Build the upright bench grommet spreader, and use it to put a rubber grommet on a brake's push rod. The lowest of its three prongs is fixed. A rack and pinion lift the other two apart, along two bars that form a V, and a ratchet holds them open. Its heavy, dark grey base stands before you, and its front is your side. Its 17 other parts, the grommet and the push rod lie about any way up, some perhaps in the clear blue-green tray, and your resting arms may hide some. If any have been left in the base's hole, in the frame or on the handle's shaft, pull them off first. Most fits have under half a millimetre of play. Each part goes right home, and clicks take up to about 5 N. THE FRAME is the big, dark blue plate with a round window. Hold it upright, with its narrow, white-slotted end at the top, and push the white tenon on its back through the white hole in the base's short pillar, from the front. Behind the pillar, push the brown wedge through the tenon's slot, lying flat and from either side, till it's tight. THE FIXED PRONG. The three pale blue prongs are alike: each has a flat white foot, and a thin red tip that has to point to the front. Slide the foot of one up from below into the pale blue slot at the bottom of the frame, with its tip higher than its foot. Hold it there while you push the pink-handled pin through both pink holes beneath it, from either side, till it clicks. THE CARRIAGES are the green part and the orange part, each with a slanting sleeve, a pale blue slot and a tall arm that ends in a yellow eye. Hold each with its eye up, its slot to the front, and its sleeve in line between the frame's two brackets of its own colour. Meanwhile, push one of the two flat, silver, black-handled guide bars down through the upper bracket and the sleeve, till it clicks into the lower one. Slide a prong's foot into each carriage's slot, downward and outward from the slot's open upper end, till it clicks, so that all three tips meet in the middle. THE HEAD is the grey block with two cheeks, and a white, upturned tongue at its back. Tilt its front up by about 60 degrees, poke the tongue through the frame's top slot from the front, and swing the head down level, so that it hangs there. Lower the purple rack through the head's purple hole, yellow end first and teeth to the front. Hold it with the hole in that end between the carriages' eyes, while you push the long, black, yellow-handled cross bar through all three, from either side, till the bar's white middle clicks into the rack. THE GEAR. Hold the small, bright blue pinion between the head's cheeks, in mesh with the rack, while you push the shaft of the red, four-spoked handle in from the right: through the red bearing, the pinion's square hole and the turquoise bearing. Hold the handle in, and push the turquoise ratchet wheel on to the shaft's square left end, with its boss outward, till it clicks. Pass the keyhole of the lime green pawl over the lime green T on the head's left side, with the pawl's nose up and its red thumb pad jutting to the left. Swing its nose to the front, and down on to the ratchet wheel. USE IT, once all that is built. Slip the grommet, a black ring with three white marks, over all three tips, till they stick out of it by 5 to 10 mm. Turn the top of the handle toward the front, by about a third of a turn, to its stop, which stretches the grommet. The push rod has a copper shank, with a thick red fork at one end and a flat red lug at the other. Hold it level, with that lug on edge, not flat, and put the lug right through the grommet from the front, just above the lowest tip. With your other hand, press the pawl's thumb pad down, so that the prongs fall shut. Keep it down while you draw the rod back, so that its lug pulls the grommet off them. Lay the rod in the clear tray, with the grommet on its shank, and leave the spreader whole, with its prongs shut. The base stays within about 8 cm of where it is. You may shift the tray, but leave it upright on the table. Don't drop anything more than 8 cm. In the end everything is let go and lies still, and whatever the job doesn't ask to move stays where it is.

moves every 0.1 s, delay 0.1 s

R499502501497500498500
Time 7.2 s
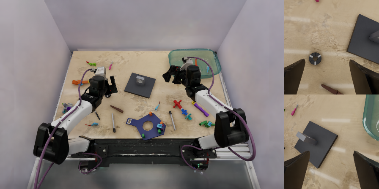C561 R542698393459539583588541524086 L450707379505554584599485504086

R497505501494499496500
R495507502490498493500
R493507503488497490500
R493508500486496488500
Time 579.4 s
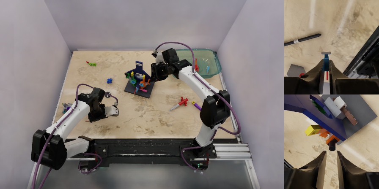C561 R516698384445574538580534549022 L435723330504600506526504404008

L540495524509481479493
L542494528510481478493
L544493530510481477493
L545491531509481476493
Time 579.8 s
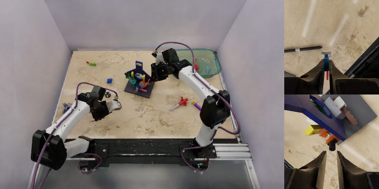C561 R516698384445574538580534549022 L443723334518598513544504410008

L546490533508481475493
L546488534506481475493
L546487534505481475493
L546485535505482474493
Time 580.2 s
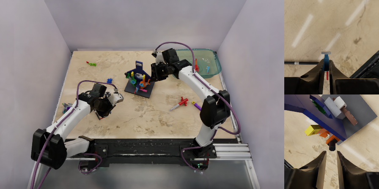C561 R516698384445574538580534549022 L452722340533592522560498420008

L546484536505482473493
L545482537504483473493
L544482537502483473493
L542480538501483473493
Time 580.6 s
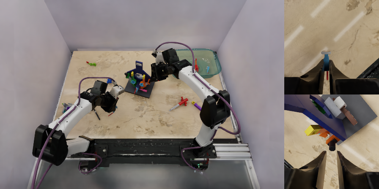C561 R516698384445574538580534549022 L462719347546584529572485432008

L541478539501483472493
L539476541501484472493
L537474541501484471493
L536473541500485471493
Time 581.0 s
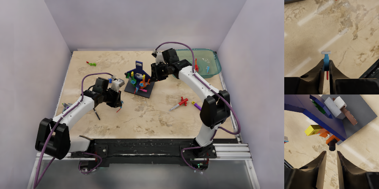C561 R516698384445574538580534549022 L471717354557575534577466446008

L534472542499485471493
L532471542499486471493
L531470542498487471493
L528469541498488471493
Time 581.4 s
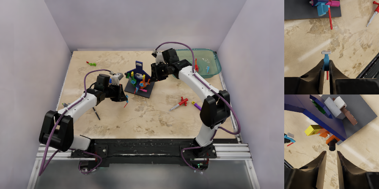C561 R516698384445574538580534549022 L479714362566564539575446461008

L527468541497489470493
R503496496500499500500 L524468540497490470493
R507492492501498501500 L523468539496491470493
R506496480502493504500 L519473538498493474493
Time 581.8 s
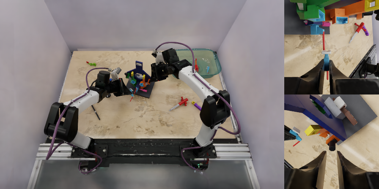C561 R516698384445574538580534549022 L485711371574552542564427477008

R505500469503488507500 L516477538499495477493
R495501469507484511500 L512481531503497483493
R483498476511481514500 L508483524505499488493
R472497487514481516500 L506484516507500492493
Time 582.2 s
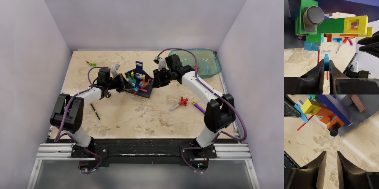C561 R518703375439573531574539554022 L488710379579542544552416488008

R466499491514481516500 L505484515508500494493
R463498493514482516500 L503488515508500496493
R460496493515482516500 L503491514507500496493
R466493495512485513500 L502491512507500497493
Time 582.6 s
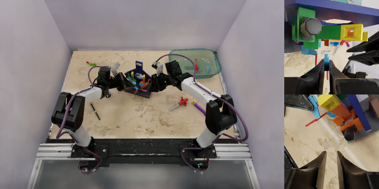C561 R512706372427562527561543567022 L489709381580540545549414487008

R470496495511487511500 L502491512507500497493
R474498497509489509500 L502491512507500497493
R475504494507489507500 L502491513507500497493
R479505493505490506500 L502491512507500497493
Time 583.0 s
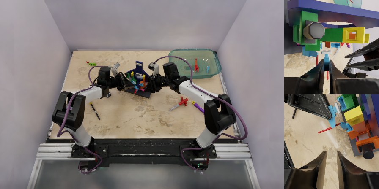C561 R505705372419552525550542576022 L489710382580539545549414487008

R481504493504491505500 L502490511507501497493
R484503494504492505500 L502489510507501497493
R484503494504493504500 L502489510507501497493
R484505492504493504500 L502490509507500497493
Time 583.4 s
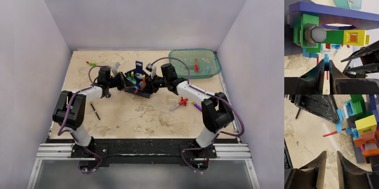C561 R501706371415548522544541580022 L489710382581539545549414487008

R484506491504493504500 L502492508506500497493
R485505492503493503500 L501493506505500498493
R488503494502494503500 L501495504503500499493
R490502495502495502500 L500497502
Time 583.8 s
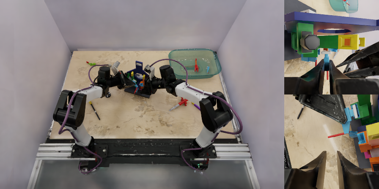C561 R499708370413545520540541582022 L490708384581535546547414483008

R492500495502496502500 L500498501
R493501495502496501500
R494501495501496501500
R494502494501496501500
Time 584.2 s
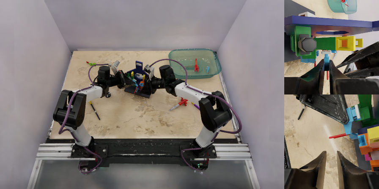C561 R498707370413544520539540583022 L490707385581534547547414482008

R494502495501497500500
R496502496
R498502498
hold
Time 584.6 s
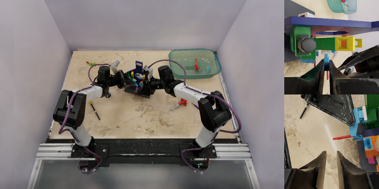C561 R496708369412544517536540584022 L490707385582534547547414482008

R501501501
hold
hold
L499502499
L499503500
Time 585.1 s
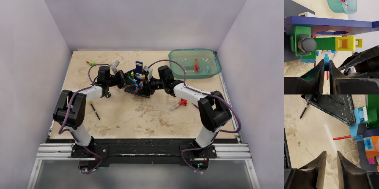C561 R496708369412544517536539585022 L490707385581535547547414482008

L499503500
L498505500
L498506500
L498507500500499499493
L498508500
L499508500
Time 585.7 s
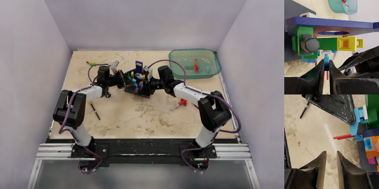C561 R496708369412544517536539585022 L489708385581535547547414482008

L498509499
L498510498
L498510498
L498510497
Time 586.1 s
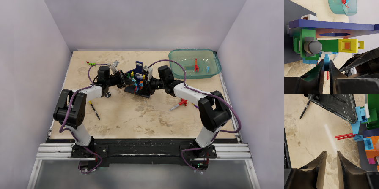C561 R496708369412544517536539585022 L489708386581534548547413482008

L498510496
L499509496
L499510496
L499510496
L499510496
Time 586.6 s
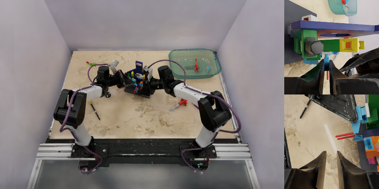C561 R496708369412544517536539585022 L489708386581534548547413482008

L499509496
L499506497
L499505498
L499505498
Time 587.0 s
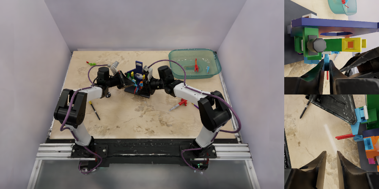C561 R496708369412544517536539585022 L489709386582533548546413481008

L499505498
L499505499
L499505499
L499504499
L499504499
L499504499
L499504499
L499504499
L499504499
L499504499
L499504499
L499504499
L499503498
L500502497
L500502498
L501503498
L502503497
L503503497
L503503496
L502503495
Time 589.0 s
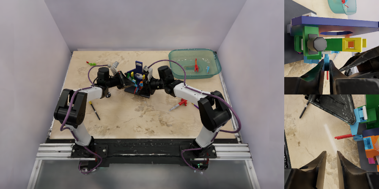C561 R496708369412544517536539584022 L489709385582532547545413481008

L501503496
L500503496
L500503497
L500503498
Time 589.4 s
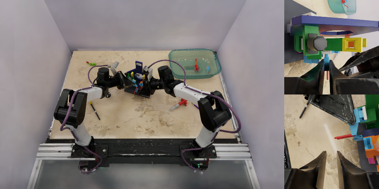C561 R496708369412544517536539584022 L489709385582532547545413481008

L500503498
L500504498
L500504498
L500504498
L500504498
L500504498
L500504498
L500504498
L500504498
L500503498
L500503498
L500503498
L500503499
L499503499
L499503499
L499503499
L499502499
L499502500
L499502500
L500502499
hold
L499502500
L499502500
L499502500
hold
L499502500
L499501500
L499500500
L500500501
L501500501
L502501500
L502502500
L502502498
L501501497
L501498498
L503492498502503499493
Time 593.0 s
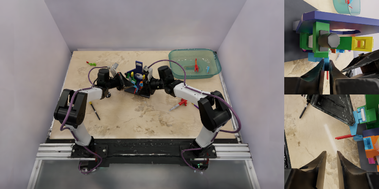C561 R496708369412544517536539584022 L488712385580536549548413485008

L502492499502503499493
L501492500502503499493
L502492501502503498493
L503492500502503498493
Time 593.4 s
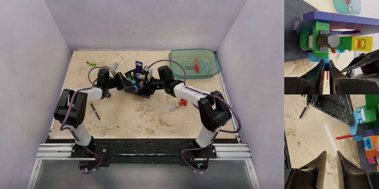C561 R496708369412544517536539584022 L488712385580536549548414485008

L504492500502503498493
L503492500502503498493
L503493500501503498493
L503493500501503498493
L503493500501503499493
L503493500501503499493
L503493500502503498493
L503493500502503498493
L504493500502502498493
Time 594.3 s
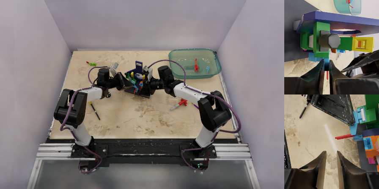C561 R496708369412544517536539584022 L488712385580536548548414485008

L504493500502502498493
L503493500502502498493
L502493501502502498493
L502493501502501498493
L502493500
L502494501
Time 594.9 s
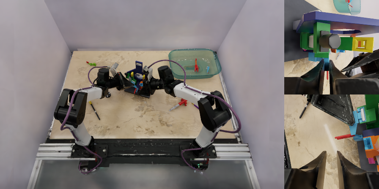C561 R496708369412544517536539584022 L487712385580536548548413485008

L502494501
L501494502
L501495502
L501495502
L501495502
L501495502
L501495502
L501495502
L501495502
L500495502
L500496502
L500496502
L500496502
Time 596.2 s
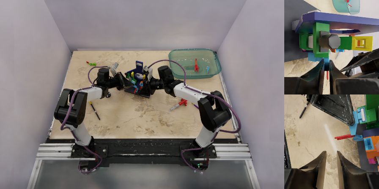C561 R496708369412544517536539584022 L488712385581535547547413484008

L500497502
L499498503
L498500503
L498501503
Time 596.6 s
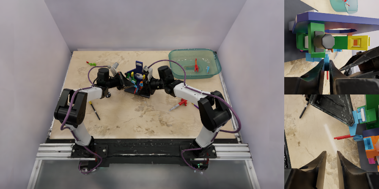C561 R496708369412544517536539584022 L488711385582534546545413483008

L498501503
L499501503
L498501503
L498501503
L498500503
L499500502
L499500502
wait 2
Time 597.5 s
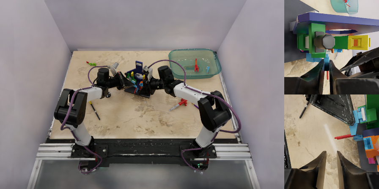C561 R496708369412544517536539584022 L488711385581534547546413483008

hold
L499501501
L497503502
L497505502
L497507501
L496509502499500501493
L495511502
L494512503499499502493
L493514503
L493515503
L492516503499499502493
L492516503
L492516502498499502493
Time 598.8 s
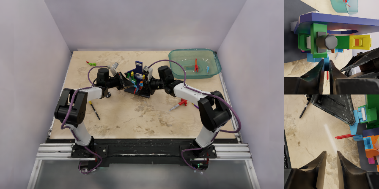C561 R496708369412544517536539584022 L488711385582534547546413483008

L492516502498499503493
L492516502498498503493
L492516502498498503493
L492516502498498503493
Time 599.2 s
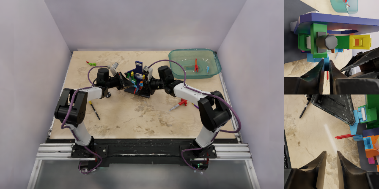C561 R496708369412544517536539584022 L488712385582533547545413483008

L493515502498498502493
L496510500
L497508500
L497508500
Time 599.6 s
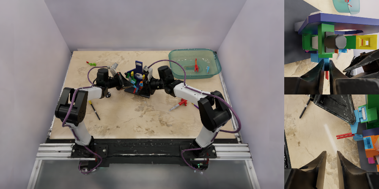C561 R496708369412544517536539584022 L487713386582534547546413483008

L497508500
L497508500
L497508500498498502493
L497507500497499502493
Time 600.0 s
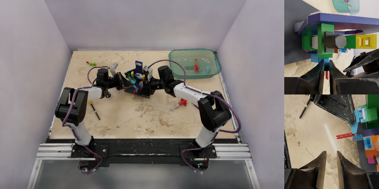C561 R496708369412544517536539584022 L487713386582533547546413482008

L497507500497499502493
L497507500497499502493
L497507500497498502493
L497507500497498502493
L497507499497498502493
L497507500497498502493
L497507500497498502493
R509496492500501500500 L498505499498499501493
R517491483501503499500 L499502499499500500493
R531489485500507498500 L499502499499500501514
R542485491501511496500 L499502499499500501509
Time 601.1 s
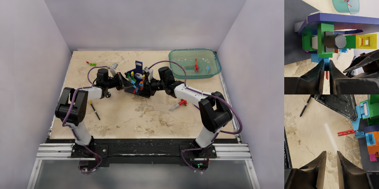C561 R498708366412545517537540584022 L487713386582533547546413482009

R546485502502513496500 L499502499499500500508
R547495512499515494500 L498496497
R545504516497515492500 L495494494
R544507520496515491500 L491493492
